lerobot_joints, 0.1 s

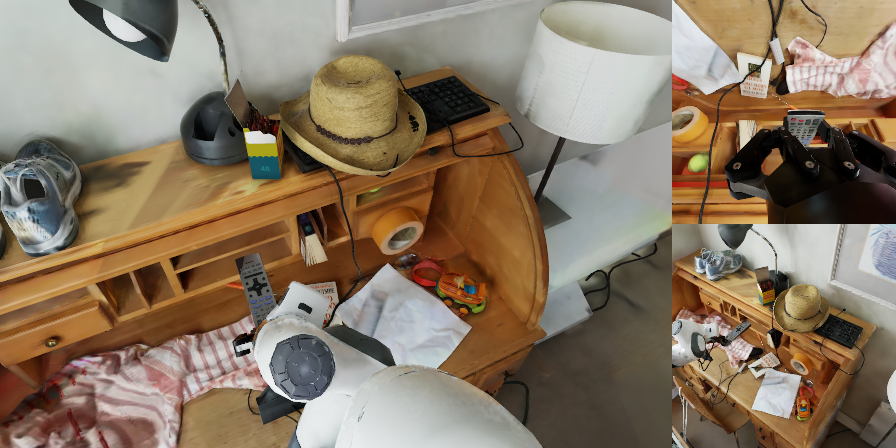R joints -13 -7 12 -151 -53 186 50, 543 76 261, 62 5 -78, -6 100 2, 49. Camera 117 89 993, 64 -21 -74, -32 -95 -1
{"j1.pos": -13.2, "j2.pos": -7.0, "j3.pos": 11.8, "j4.pos": -151.2, "j5.pos": -52.7, "j6.pos": 185.8, "j7.pos": 49.6, "grip.pos": 56}

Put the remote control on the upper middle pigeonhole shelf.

{"j1.pos": 6.1, "j2.pos": -8.0, "j3.pos": -4.7, "j4.pos": -152.0, "j5.pos": -38.6, "j6.pos": 183.6, "j7.pos": 33.4, "grip.pos": 10}
